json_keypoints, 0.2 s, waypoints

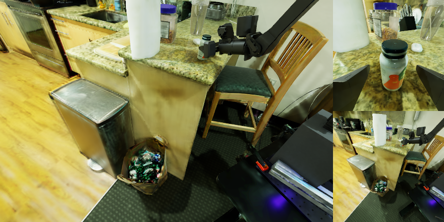R 537 38 63, 95 7 -30, 7 -100 -1, 86. Camera 12 604 329, 61 -42 -67, -53 -85 5
{"arm": {"points": [422.3, 29.8, 98.8, 532.9, 90.7, 63.6, 540.4, -14.7, 63.0]}}

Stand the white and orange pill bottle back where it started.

{"arm": {"points": [380.9, 27.0, 127.9, 492.0, 87.2, 93.2, 498.8, -18.2, 92.8]}}
